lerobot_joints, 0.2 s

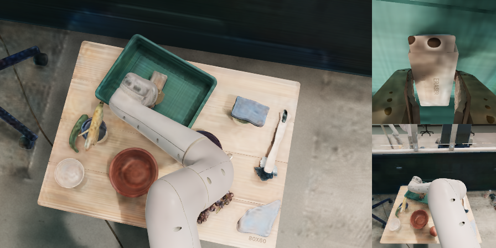R joints 18 63 38 61 -57 63 -99, 761 86 34, 30 -9 -95, 27 96 0, 58. Camera 378 -79 1407, 21 3 -98, 15 -99 1
{"j1.pos": 18.4, "j2.pos": 63.2, "j3.pos": 37.7, "j4.pos": 61.0, "j5.pos": -56.8, "j6.pos": 62.9, "j7.pos": -98.6, "grip.pos": 38}

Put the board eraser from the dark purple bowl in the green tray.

{"j1.pos": 19.9, "j2.pos": 64.1, "j3.pos": 37.3, "j4.pos": 59.1, "j5.pos": -56.3, "j6.pos": 63.6, "j7.pos": -98.9, "grip.pos": 37}
